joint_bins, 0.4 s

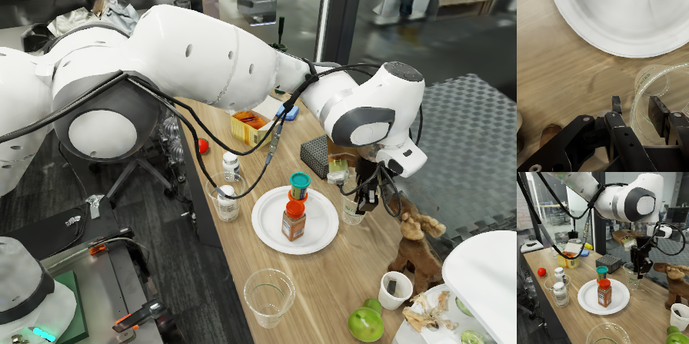R joints -12 42 1 -78 -1 120 23, 715 -144 101, -2 0 -100, 56 83 -1, 28. Camera 251 -506 742, 34 62 -70, 88 -48 0

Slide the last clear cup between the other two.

128 130 128 127 128 132 128 87
